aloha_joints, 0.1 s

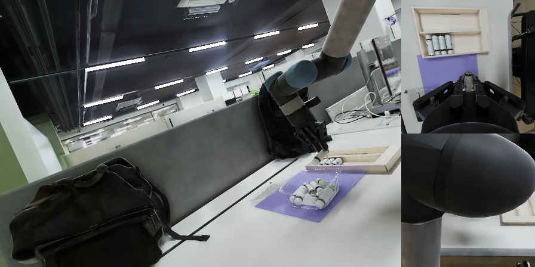R joints -202 -69 108 -121 -100 76, 518 -109 140, -19 -12 -97, -98 13 18, 18. Camera 71 598 381, 86 -51 -5, -49 -79 -37
[-3.520, -1.207, 1.887, -2.110, -1.750, 1.321, 0.22]

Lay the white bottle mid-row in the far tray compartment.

[-3.719, -1.071, 1.756, -1.979, -1.792, 1.072, 0.00]
